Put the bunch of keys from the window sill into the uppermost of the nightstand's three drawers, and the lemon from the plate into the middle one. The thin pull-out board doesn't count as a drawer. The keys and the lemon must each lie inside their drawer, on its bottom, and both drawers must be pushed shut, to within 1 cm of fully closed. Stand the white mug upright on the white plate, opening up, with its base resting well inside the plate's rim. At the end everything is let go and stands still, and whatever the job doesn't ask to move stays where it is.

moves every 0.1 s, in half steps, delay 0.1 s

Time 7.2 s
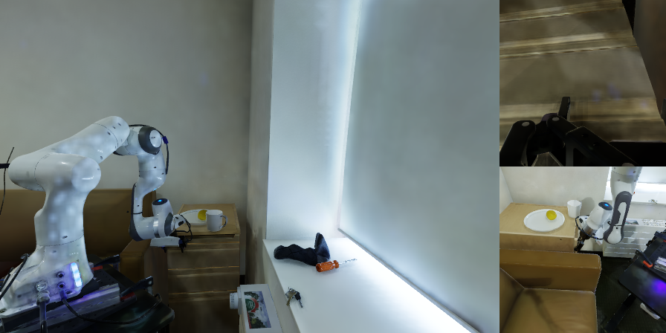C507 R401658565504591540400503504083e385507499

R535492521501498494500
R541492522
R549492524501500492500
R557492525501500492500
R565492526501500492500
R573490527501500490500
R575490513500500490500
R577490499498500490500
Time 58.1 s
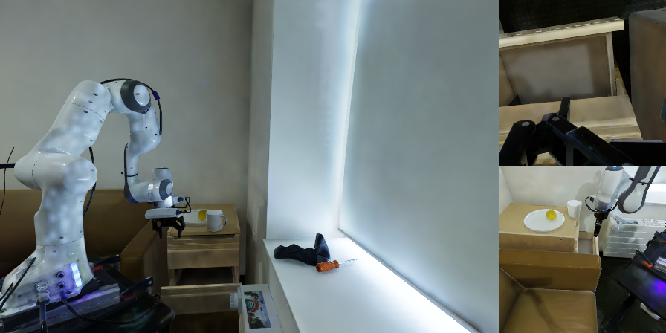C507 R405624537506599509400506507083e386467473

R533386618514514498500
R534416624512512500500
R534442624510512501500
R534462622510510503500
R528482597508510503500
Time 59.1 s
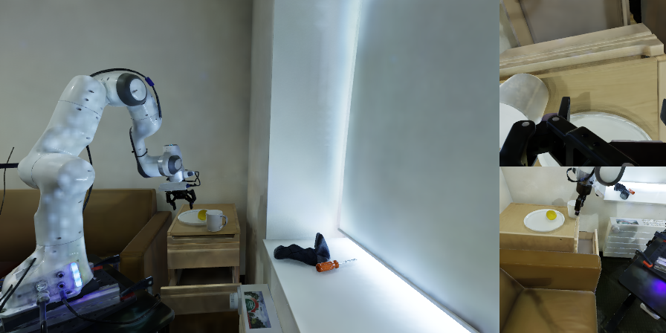C507 R414600567510598517401508513083e386463469

R529520618507508505500
R531520628509510505500
R526522611507508505500
R525524613507508505500
R527524617507508505500
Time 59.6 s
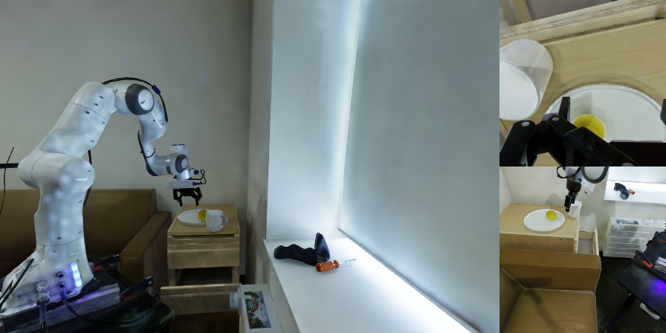C507 R419600582510598519401507514083e389471476

R528522626509508505500
R521522612507508505500
R519524604507508505500
R514526595507508505500
R511524589507508505500
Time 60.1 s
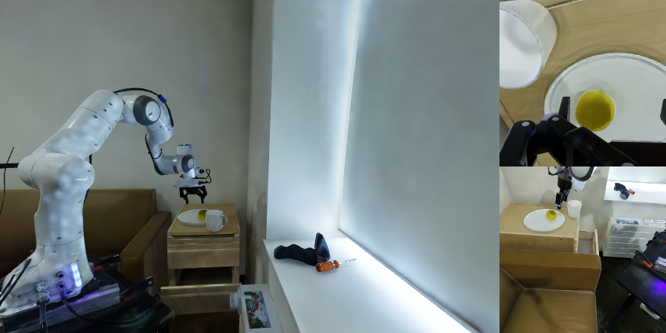C507 R424600595510597521401506516083e392479482

R508524582505506505500
R507522574505506505500
R504522567505506505500
R503520561505506505500
R502520557506506503500
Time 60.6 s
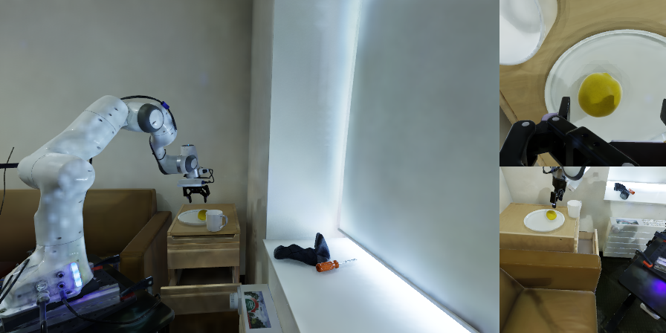C507 R426601602509597522402506516083e393484486

R500520557506506503500
R498520554506506503500
R497522548505506505500
R496522542503506505500
R496522538503506505500
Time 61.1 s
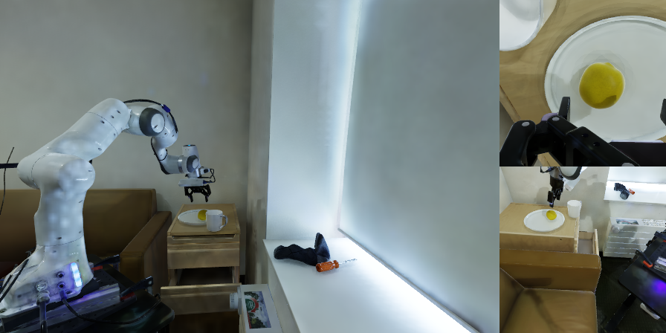C507 R427601605509597523402505517083e393487488

R495520536504504503500
R493518533506504503500
R491518531504504503500
R491518531504506503500
R496516530504504503500
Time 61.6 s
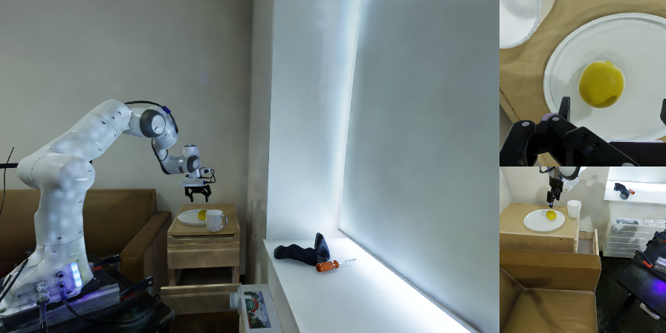C507 R427602606508597523402504517083e393488488

R502510525
R508502515
R509496507
R506492501
R502494498
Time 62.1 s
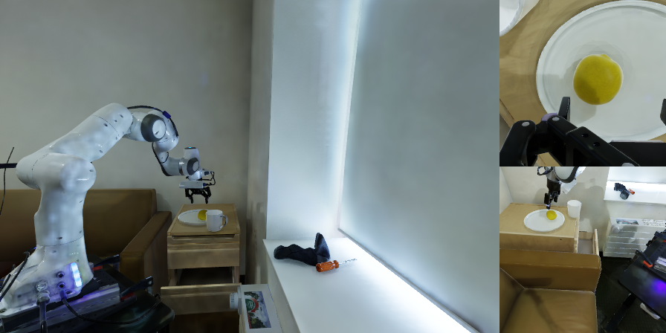C507 R427604610508597524402503519083e393492491

R499496496
R497498493
R497498493
R497498493
R497498493
R497498493
R497498493
R497498493
R497498493
R497498493
R499498494
R499496496
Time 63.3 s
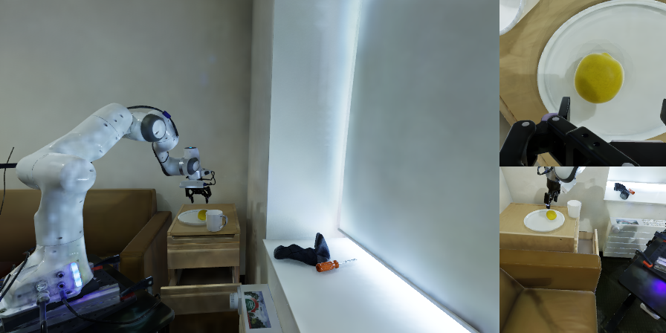C507 R427604610508597524402504519083e393492491

R500496498
hold
hold
hold
hold
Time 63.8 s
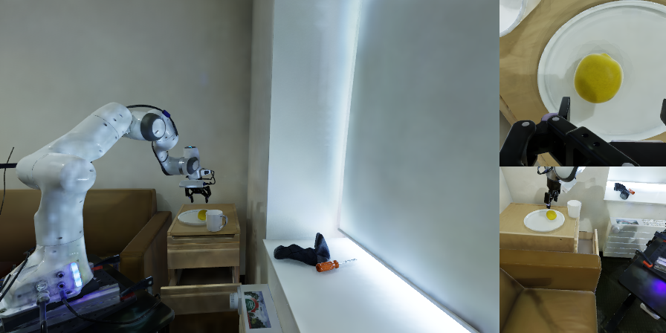C507 R427603609508597524402504519083e393492491

hold
R509524505
R519548509
R522566513
R523578524
R521580536
R519576545506500499500
R519574547507498497500
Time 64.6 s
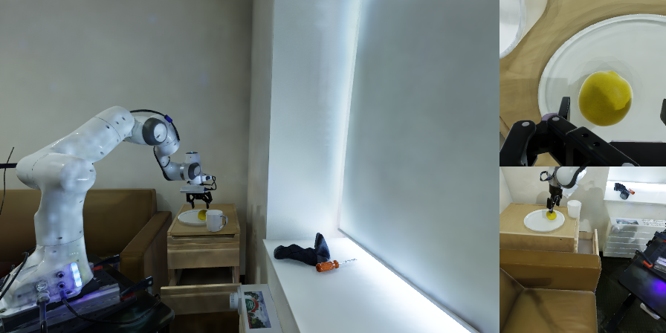C507 R428614608508597521402503520083e394498493

R519572549507498497500
R517572549507498497500
R517572549507496497500
R515556545507496497500
R514538541507496495500
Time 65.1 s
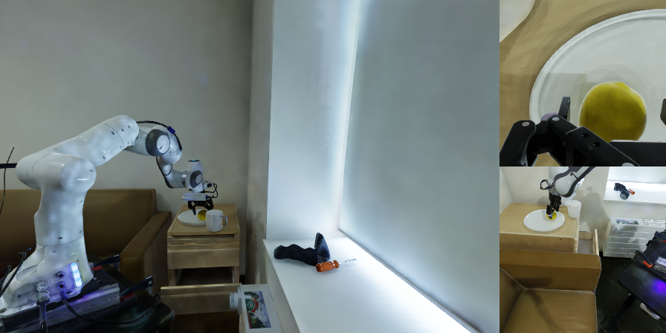C507 R430624611507597521402503520083e395507496

R511522534507496495500
R509512532507496495500
R510510528505496497460
R510510526505496497460
R509512522505498497460
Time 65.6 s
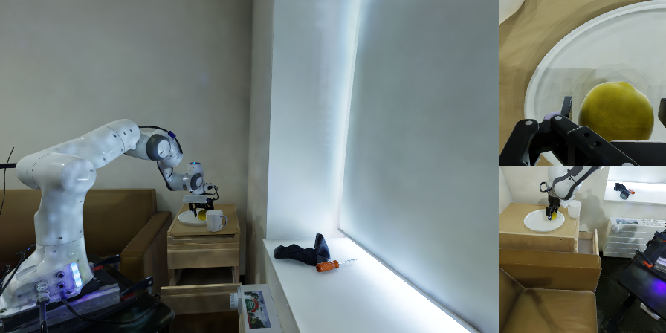C507 R430626613507597522402503519070e395511497

R509508518505500497460
R506508511502500498460
R505506509502500498460
R503506507502500498460
R504506503
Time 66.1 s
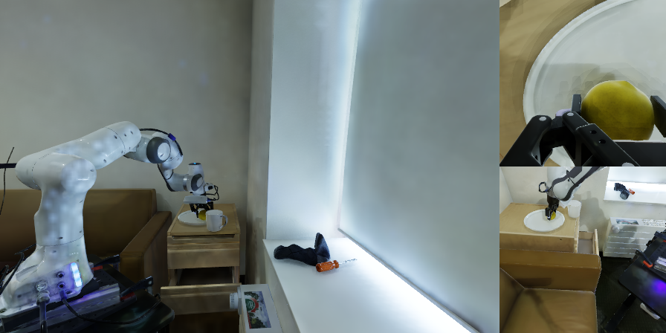C507 R431626615508597524402504519064e395513497

R502506502
R502506502
R502506502
R502478500
R502450500
R502424500
R500398498
R499410494
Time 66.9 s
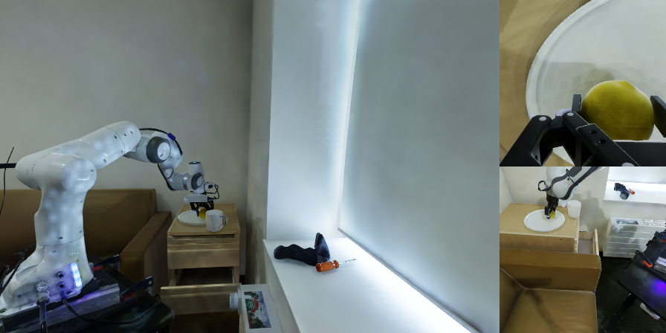C507 R432622617509596526402504519064e395512497

R494432485
R489458476493500503490
R486476474493500503490
R486482474493500503490
R487482476495500503490
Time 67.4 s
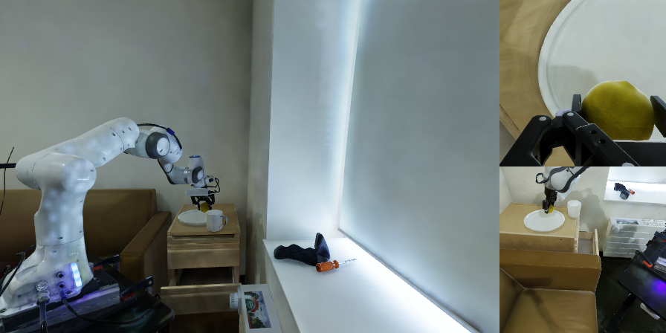C507 R433615618510596526402505519064e394508496

R489484478
R491492480
R494502485
R497508491
R500508498
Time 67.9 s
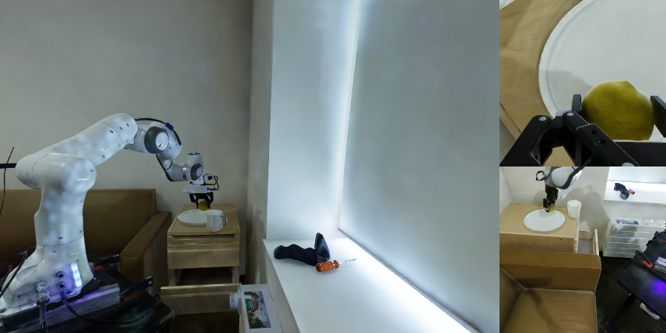C507 R431612614509597524402504519064e394503495

R501506504
R503502509
R502500510
R502500510
R502500510
R503500509
R503500509
R503502509
R503502509
R503504507
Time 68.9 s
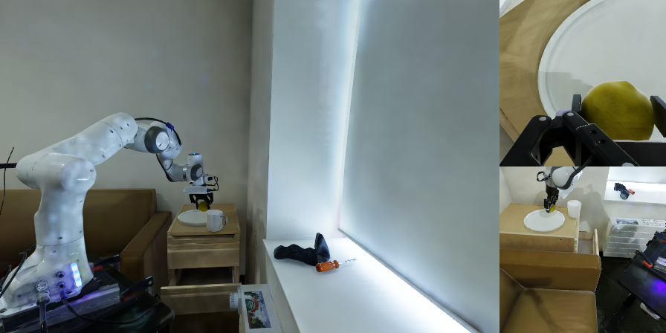C507 R431613614508597524402504519064e394503495

R501504506
R501506504
R501506504
R500504502
hold
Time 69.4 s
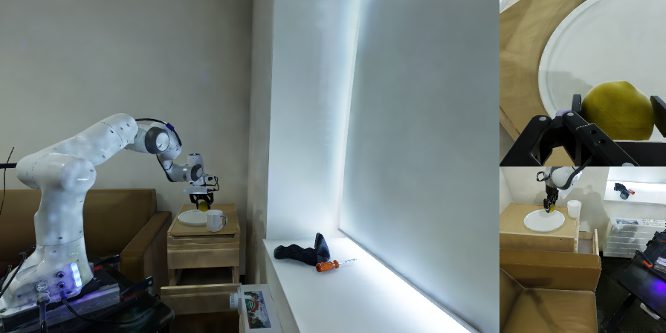C507 R431613615509597524402504519064e394504495

hold
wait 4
R500452490
R501406480
R498380443498498502490
R493372402494496501490
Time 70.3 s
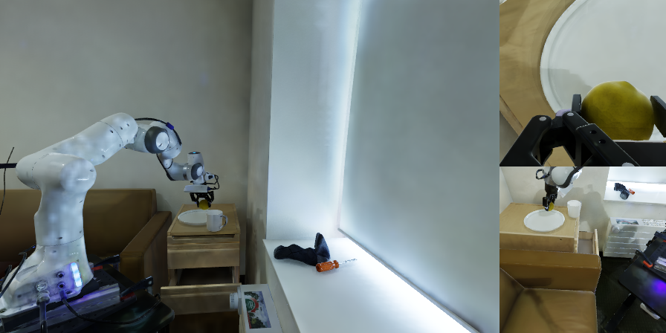C507 R432606617509596527402504520064e394499493

R484408366489494504490
R477448345487490504490
R474478340489488504490
R473494369491488503490
R475498373493488503490
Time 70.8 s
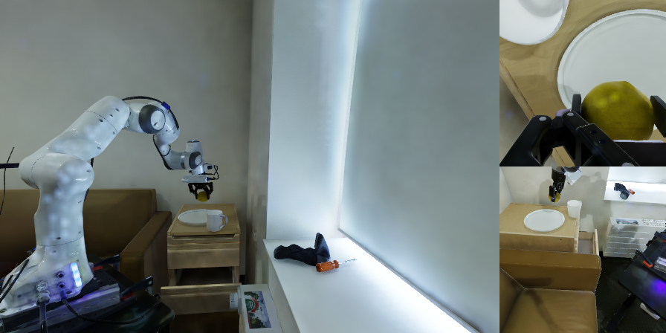C507 R432595600507597524402503518064e395482484

R474496375496488501490
R473494371496488501490
R479490388496490501490
R479486386496490501490
R477486381496488501490
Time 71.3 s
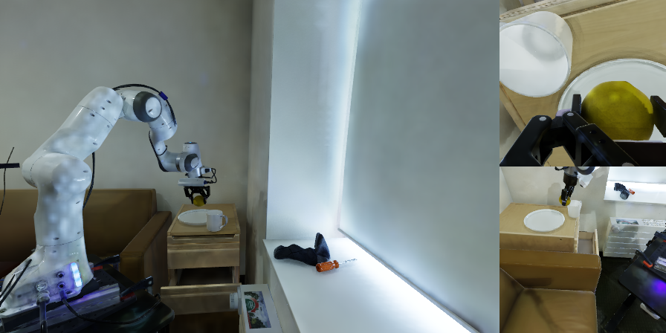C507 R429597585505597522401502515064e395473476

R477486373496488501490
R480486392498488500490
R481486388498488500490
R479488386498488500490
R476490375496488499490
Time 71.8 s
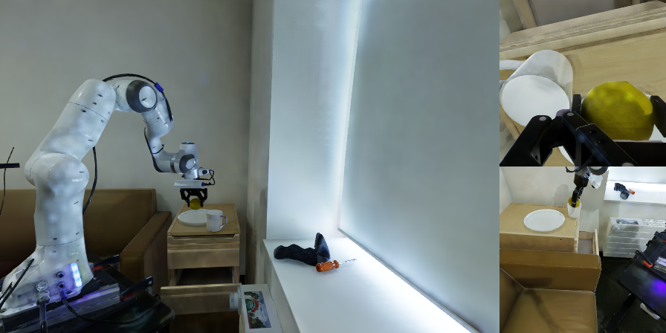C507 R427597570503598521401500512064e394466468

R482488394496490499490
R482498394496490499490
R482510394498488500490
R483522386498486500490
R486518405498488500490
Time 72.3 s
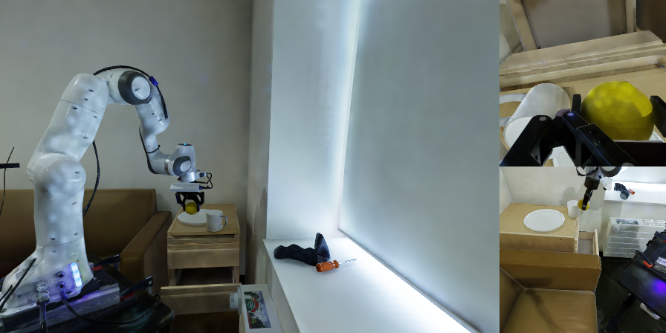C507 R426599557501598520400499509064e393462462

R490534422498492500490
R491548438500494498490
R492566446500494498490
R494560457500492498490
R499572467498492498490
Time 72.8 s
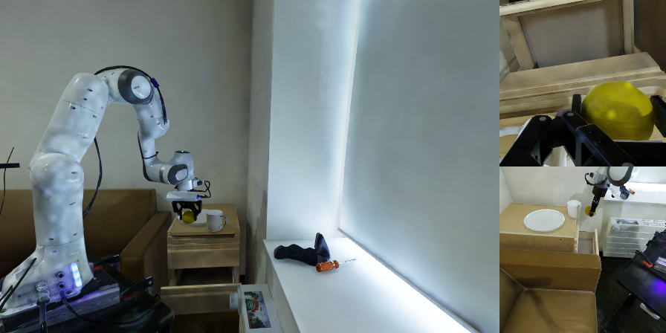C507 R424608546500598519400498508064e395462461

R503580478499492496490
R504592486499492496490
R503576492499492496490
R504580499498494498490
R508584501500494498490
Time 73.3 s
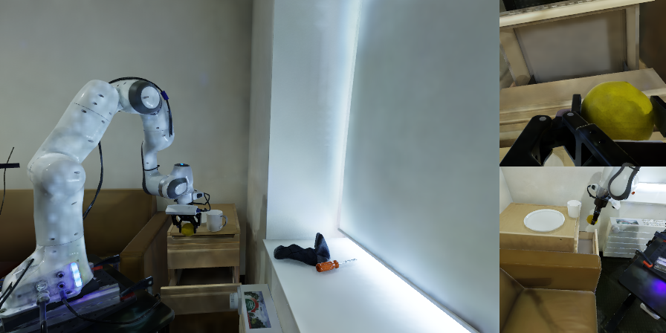C507 R424623542500598519400498507064e400471469

R510592503501494496490
R510576501501494496490
R508582501501494496490
R508586503500494498490
R510594503498494498490
